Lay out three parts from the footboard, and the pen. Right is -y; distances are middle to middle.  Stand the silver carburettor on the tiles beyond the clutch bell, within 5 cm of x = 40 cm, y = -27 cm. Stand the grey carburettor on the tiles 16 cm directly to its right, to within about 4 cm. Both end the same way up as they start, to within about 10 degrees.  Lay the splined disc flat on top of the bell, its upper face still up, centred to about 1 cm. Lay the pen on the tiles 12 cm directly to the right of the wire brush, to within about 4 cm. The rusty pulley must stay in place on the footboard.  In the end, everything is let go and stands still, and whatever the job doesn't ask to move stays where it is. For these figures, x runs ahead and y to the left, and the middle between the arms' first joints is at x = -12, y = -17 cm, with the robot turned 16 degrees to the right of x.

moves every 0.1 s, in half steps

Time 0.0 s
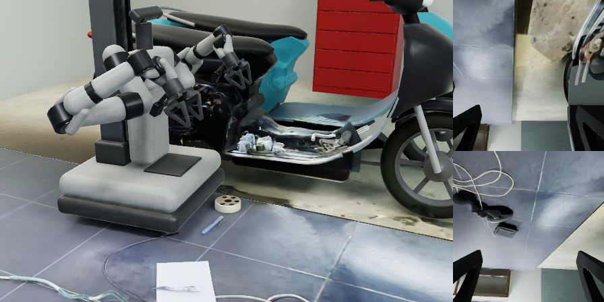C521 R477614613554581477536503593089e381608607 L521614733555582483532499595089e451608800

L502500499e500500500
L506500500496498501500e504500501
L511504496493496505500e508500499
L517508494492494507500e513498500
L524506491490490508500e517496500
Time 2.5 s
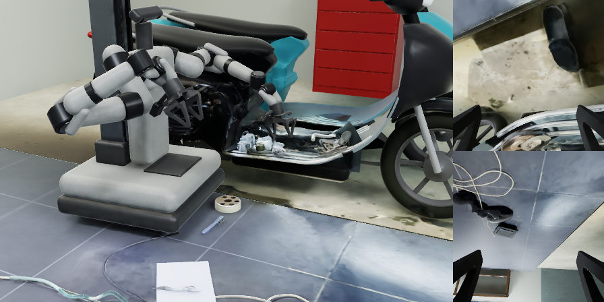C521 R477614613554581477536503593089e381608607 L557668736524596488434525571089e477595797

L508556576516470498500e509472497
L506546581519470495500e508472497
L500540587521472493500e505470496
L491532586521474493500e503472497
L487528594523476492500e501472497
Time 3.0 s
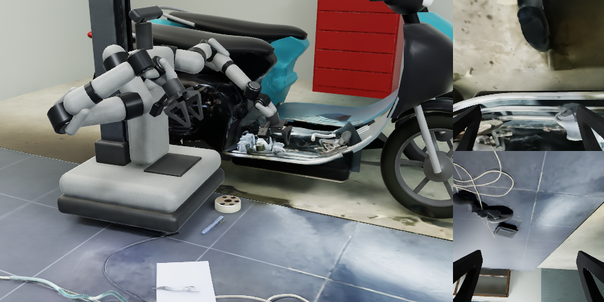C521 R477614613554581477536503593089e381608607 L555682756526596511418516555089e479589796

L478526593525480493500e499474496
L477514591524482491500e497474497
L482502585521484488500e497472497
L481496583521486488500e495472498
L475494579522488490500e493476498
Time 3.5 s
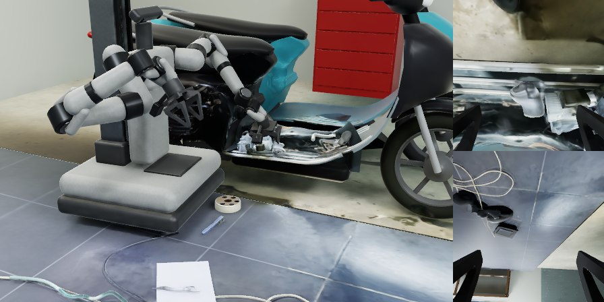C521 R477614613554581477536503593089e381608607 L547688778527590534410511543089e478583796

L474492571521490493500e493480498
L480488562518492491500e493482498
L485484554516494490500e493484498
L487486545512496493500e493486498
L492486537511496494500e495488498
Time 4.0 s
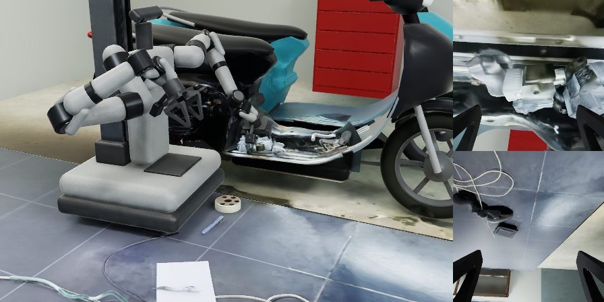C521 R477614613554581477536503593089e381608607 L538687794527583549408508538089e476579796

L501486525508498493500e496492499
L501490515505500496500e497496499
L503494508e497498499
L507494502
L508496497
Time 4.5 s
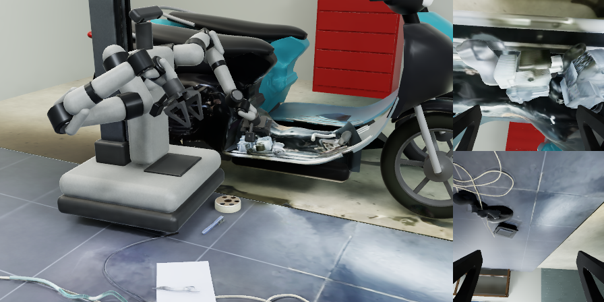C521 R477614613554581477536503593089e381608607 L538685797528580552408509537089e476577795

L504500499
hold
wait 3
L510510509499494498500
L520520520499490498500
L523526523500488500500
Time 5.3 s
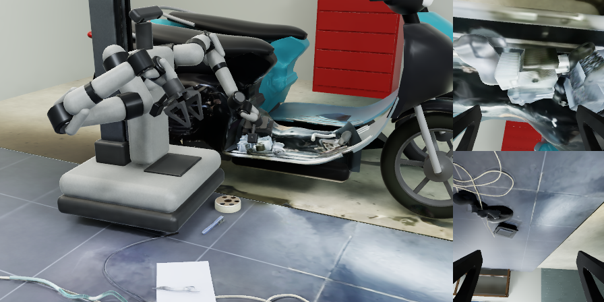C521 R477614613554581477536503593089e381608607 L540687799528580553407510534089e476580795

L525526521498488501500
L515536518496494501500
L509540520
L494534519
L480526516
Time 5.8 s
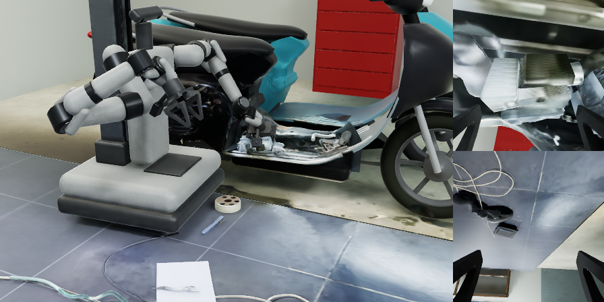C521 R477614613554581477536503593089e381608607 L543694806526580554405510530089e477588795

L479522518
L481520519
L485516516
L495514508
L501514508
